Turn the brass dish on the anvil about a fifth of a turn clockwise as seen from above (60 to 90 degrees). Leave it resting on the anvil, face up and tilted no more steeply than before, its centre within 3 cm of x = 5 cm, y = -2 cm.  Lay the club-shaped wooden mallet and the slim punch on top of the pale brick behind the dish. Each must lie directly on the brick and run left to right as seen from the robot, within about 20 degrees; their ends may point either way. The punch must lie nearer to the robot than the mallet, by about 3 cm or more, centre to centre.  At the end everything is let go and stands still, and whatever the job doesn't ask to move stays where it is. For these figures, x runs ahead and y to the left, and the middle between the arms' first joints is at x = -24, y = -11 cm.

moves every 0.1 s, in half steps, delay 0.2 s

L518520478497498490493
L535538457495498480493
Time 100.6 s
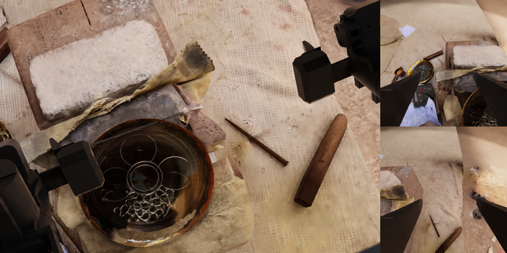C574 R547691336471565571592499539086 L443692293473565571592496538086

L553560435491496468489
L565570424490496462491
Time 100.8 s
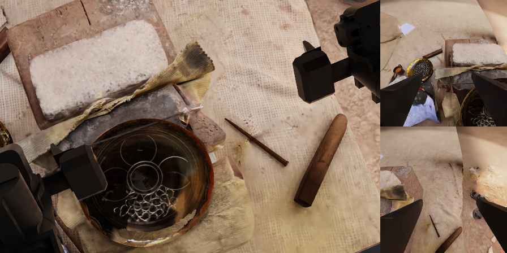C574 R547691336471565571592499539086 L447696289477568570591490539078

L567574420490494459488
L565572421490494459493
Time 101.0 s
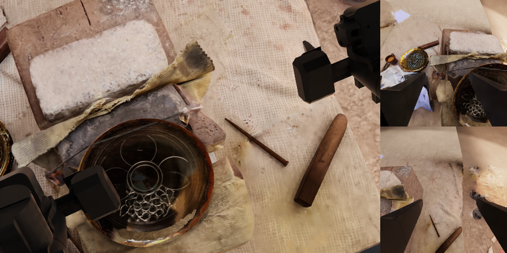C574 R547691336471565571592499539086 L453702281485573567589480542066

L550552439492496470493
L535538457495498480500
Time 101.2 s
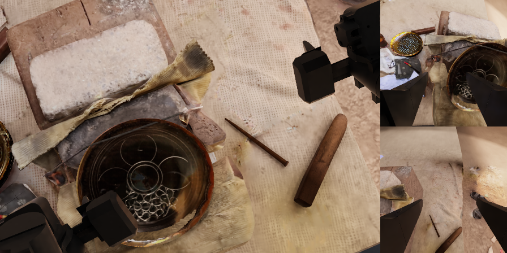C574 R547691336471565571592499539086 L460709273494577564584469545057

L517516481499500491500
L504504495
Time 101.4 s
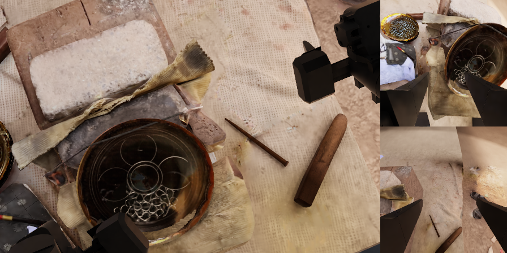C574 R547691336471565571592499539086 L463713269499578562581464546053

hold
hold
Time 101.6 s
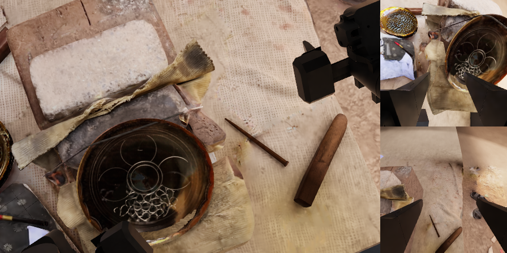C574 R547691336471565571592499539086 L464714268501578562580463546055

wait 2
L497520515505504497481
L497540534509510492481
L498544536508510493486
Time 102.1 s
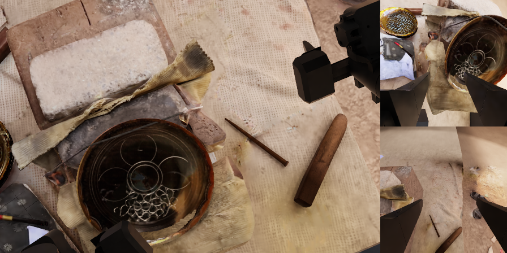C574 R547691336471565571592499539086 L464715269501577563580462545043

L499534531504506495500
L499526526503502498495
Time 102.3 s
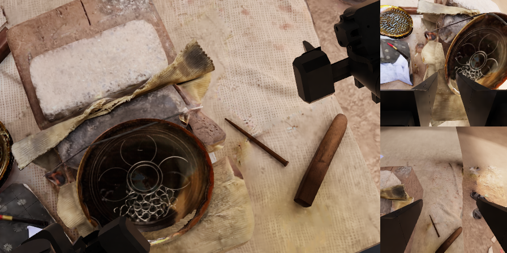C574 R547691336471565571592499539086 L464720273507575566581457540033

L500526523
L501514513
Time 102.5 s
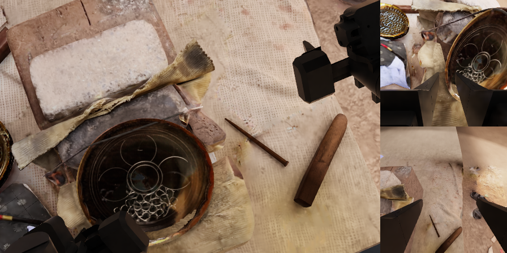C574 R547691336471565571592499538086 L463722275508575566581457540030

L499506503
hold
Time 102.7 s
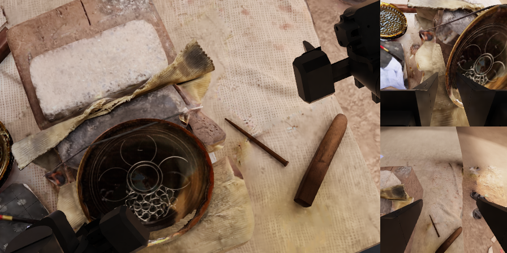C574 R547691336471565571592499538086 L464724277508574566581456539028

hold
hold
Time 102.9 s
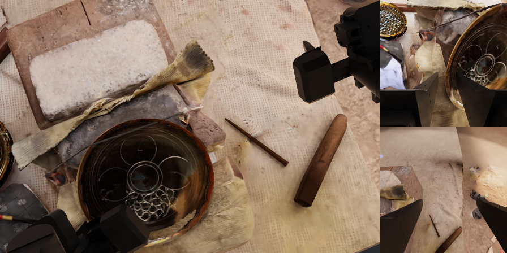C574 R547691336471565571592499538086 L464724277508574566581456540028

L500500500500500500495
L500500500500500500495
L500500500500500500490
L500500500500500500490
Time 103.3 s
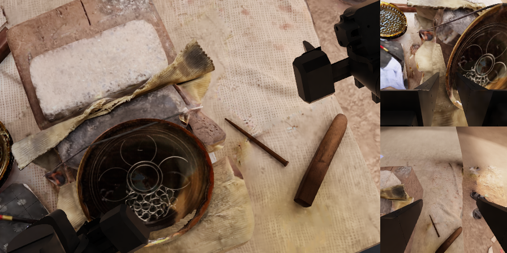C574 R547691336471565571592499538086 L464724277508574566581456540021

L500500500500500500491
L500500500500500500495
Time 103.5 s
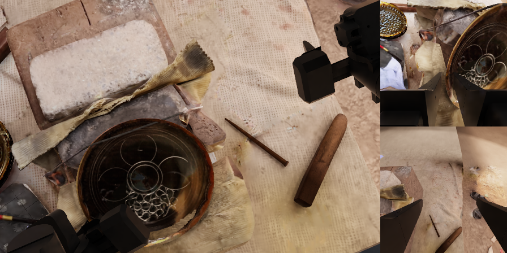C574 R547691336471565571592499538086 L464724277508574566581456540010

L500500500500500500495
L500500500500500500495
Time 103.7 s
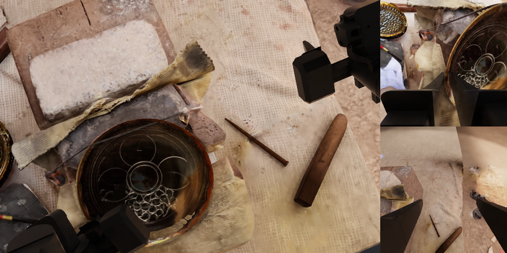C574 R547691336471565571592499538086 L464724277508574566581456540007

L500500500500500500495
L500500500500500500495
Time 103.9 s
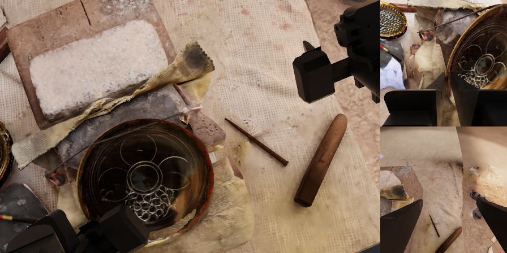C574 R547691336471565571592499538086 L463724277508574567581456540006

L500500500500500500495
L493492508496514509505
L489486518494526517500
L486480524492534523500
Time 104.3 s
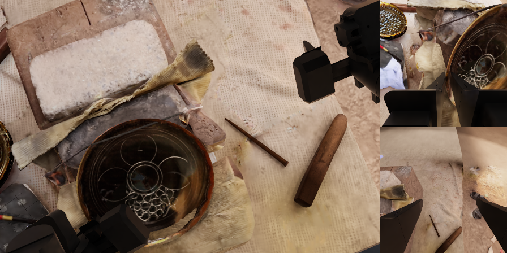C574 R547691336471565571592499538086 L463724277508575566582457538006

L485482527491536524500
L485480527490538527500
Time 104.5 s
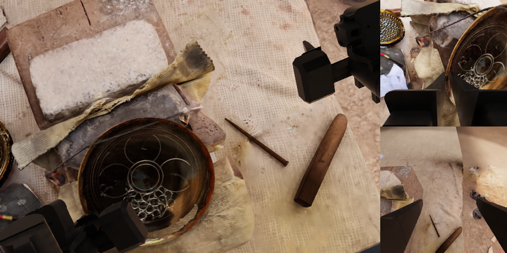C574 R547691336471565571592499538086 L462722280511577563589465528006

L489478529492538526500
L495478531493538527500
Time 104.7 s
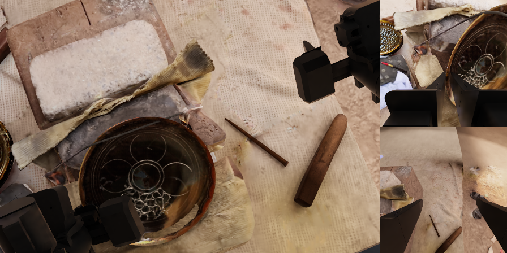C574 R547691336471565571592499538086 L460720283512580559595473516006

L496480530492538526500
L499484526492532523500
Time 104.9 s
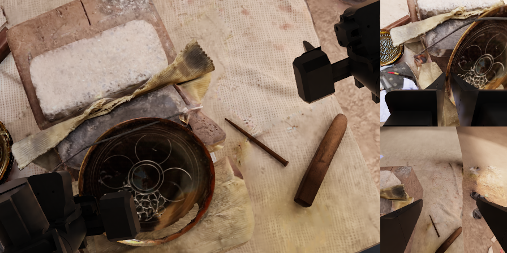C574 R547691336471565571592499538086 L460717286513582555598482504005

L499486522493526520500
L501492513495514512500
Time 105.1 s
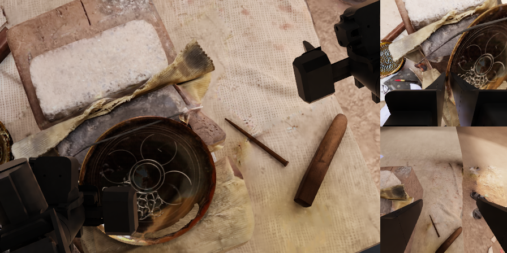C574 R547691336471565571592499538086 L459716288513585552599490491006

L498498504498504504500
L497502499500500500521
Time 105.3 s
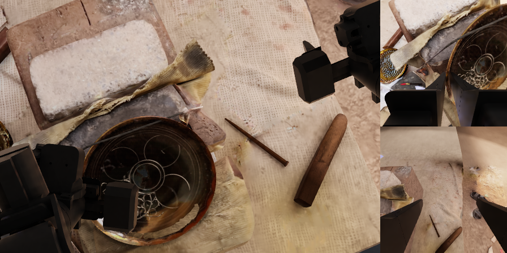C574 R547691336471565571592499538086 L459715290512586550599495485006

L497500499500500500521
L500500500500500500512
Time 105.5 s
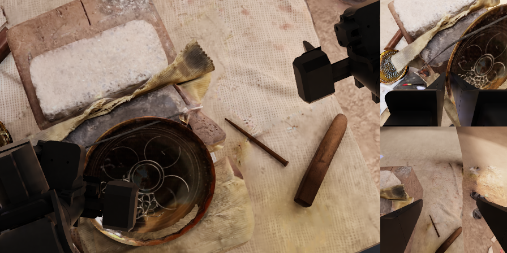C574 R547691336471565571592499538086 L459715290512586549599495486014

hold
hold
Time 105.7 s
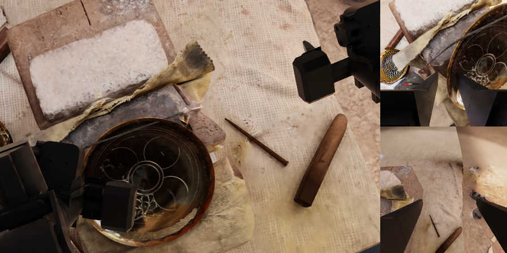C574 R547691336471565571592499538086 L459715290511586549599495486026

hold
hold
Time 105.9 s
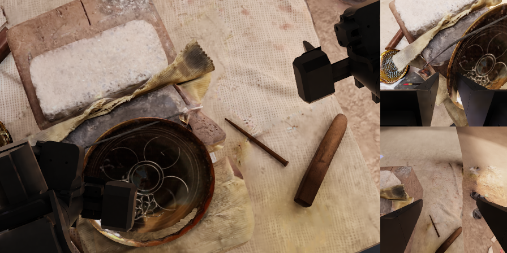C574 R547691336471565571592499538086 L459715290511586549599495486026

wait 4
L501508490502488492500
L501516478504476484500
L503518473508468477500
L504520470508466474500
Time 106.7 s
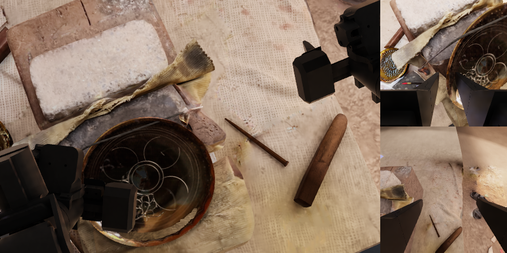C574 R547691336471565571592499538086 L459716288512585551599490494026

L505522469508464474500
L508522470508464474500
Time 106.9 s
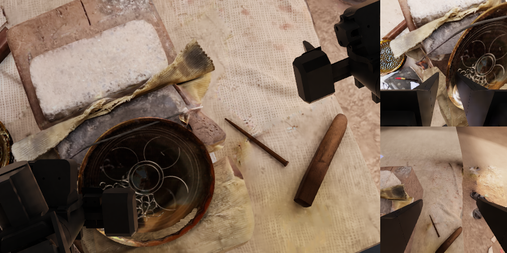C574 R547691336471565571592499538086 L459718285512583555598482505026

L512520472509462476500
L513520474508462474500
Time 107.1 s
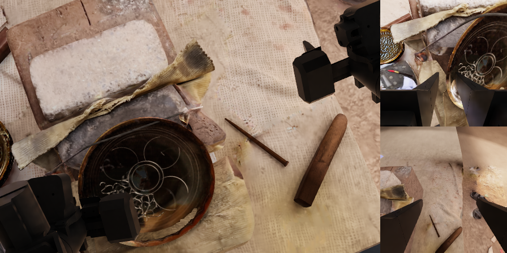C574 R547691336471565571592499538086 L460721282512580559595473517026

L513518479508468477500
L512514481506474483500
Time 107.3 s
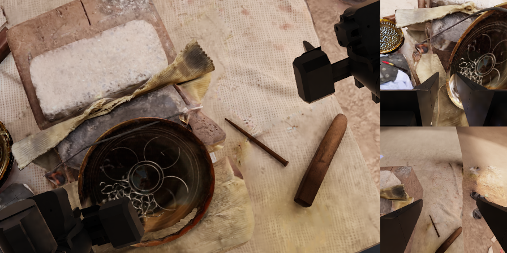C574 R547691336471565571592499538086 L462723279510577563589465530026

L508508491504488491495
L502502496501496497495
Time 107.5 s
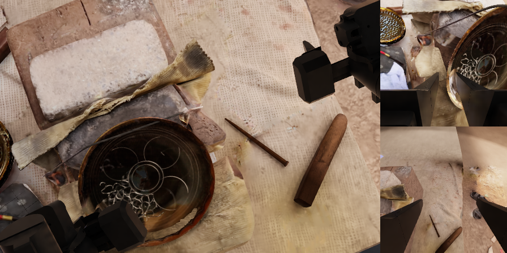C574 R547691336471565571592499538086 L463724277509575565583458536026

L500498500500500500490
L501498502500500500490
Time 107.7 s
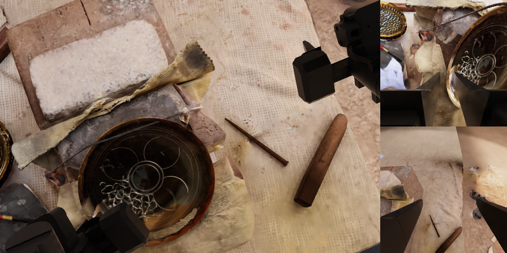C574 R547691336471565571592499538086 L463724277509575566582457538020

L500500500500500500493
L500502500500500500495
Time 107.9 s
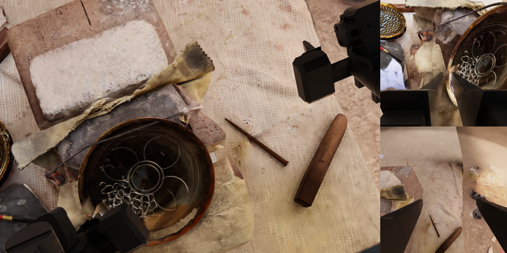C574 R547691336471565571592499538086 L463724277509575566582457538009

L500500500500500500495
L500500500500500500495
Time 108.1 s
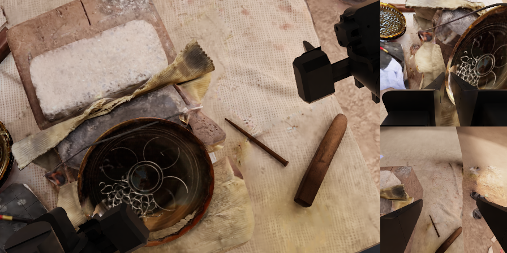C574 R547691336471565571592499538086 L463724277508575566582457538007

L499502498500500500495
L500500500500500500495
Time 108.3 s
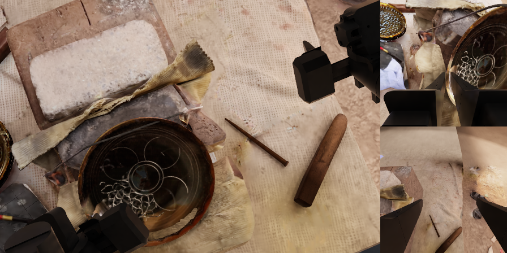C574 R547691336471565571592499538086 L463724277509575566582457538006

L495494507496512509505
L489486518494524517500
L486480524492534523500
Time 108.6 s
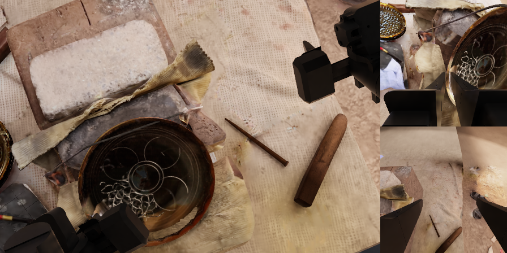C574 R547691336471565571592499538086 L463724278509575565583458537006

L487480526493536525500
L488478528493538527500
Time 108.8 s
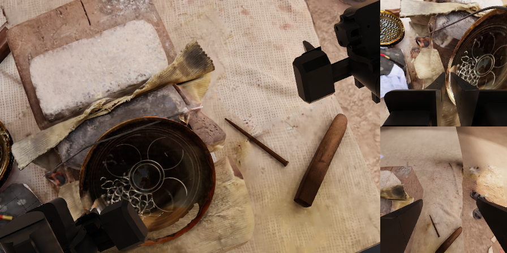C574 R547691336471565571592499538086 L462722280511578562590465527006

L488478528492536526500
L494478529492538526500
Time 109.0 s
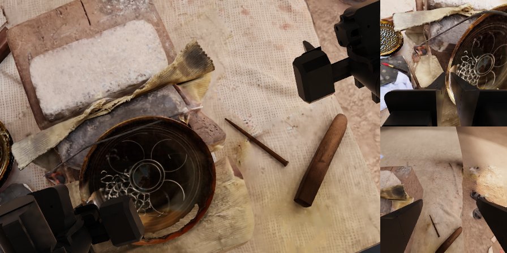C574 R547691336471565571592499538086 L461720283512580559595474515006

L496478530492536526500
L500482528494532522500
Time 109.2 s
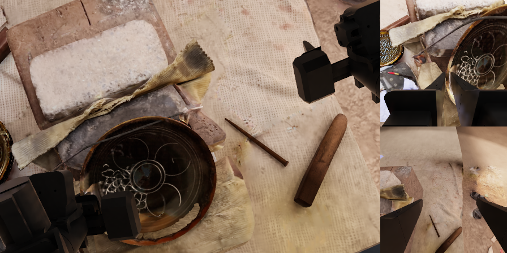C574 R547691336471565571592499538086 L460718286513583555598482503006

L499484522495526519500
L500492512496514509500
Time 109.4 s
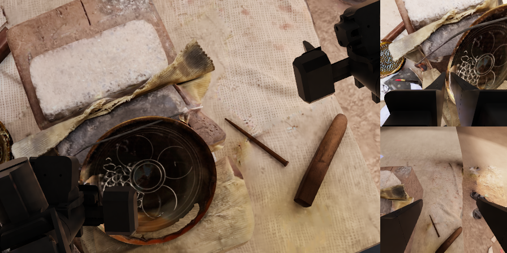C574 R547691336471565571592499538086 L460716289513585551599490491006

L498496504
L498500501500500500520
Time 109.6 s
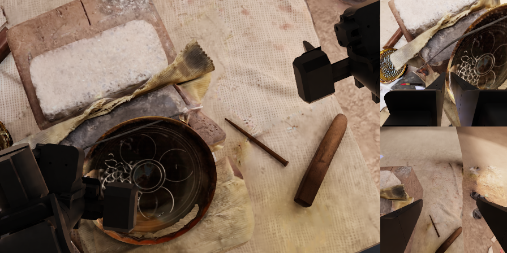C574 R547691336471565571592499538086 L460715290512586549599495485006

L497500499501500502520
L500498500501500502512
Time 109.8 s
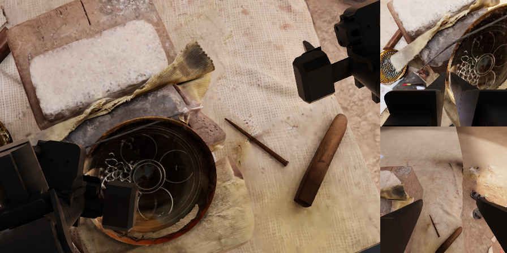C574 R547691336471565571592499538086 L459715290512586549599494486014

hold
hold
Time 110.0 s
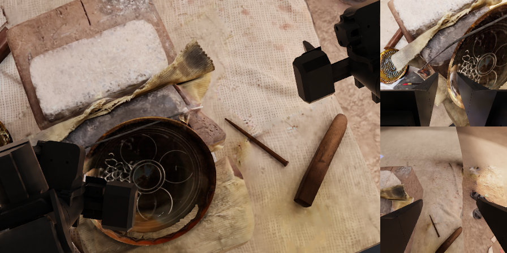C574 R547691336471565571592499538086 L459715290512586549599495486026

hold
hold
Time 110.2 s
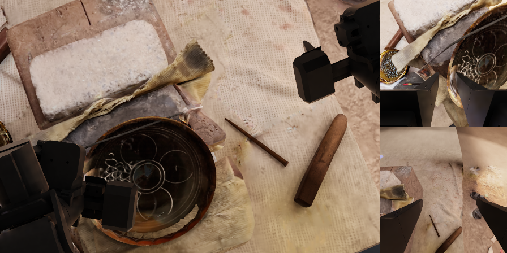C574 R547691336471565571592499538086 L459715290511586549599495486026

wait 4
R504532491496510500500 L497482488501498502500
R508566482490518503500 L495464475500498504500
R514604471484528504493 L482444464513488511510
R517620465482532505493 L472440459524482514510
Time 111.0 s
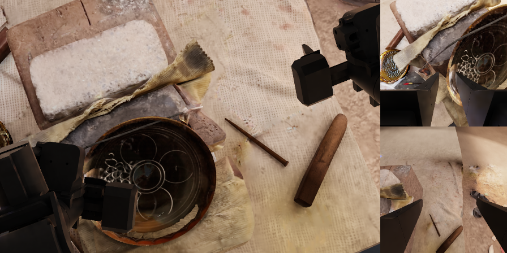C574 R547698334476567570594500533086 L459711288510586550599496487026

R516628463481536504493 L462440455533474518518
R517628465481536504500 L458440455539472519512
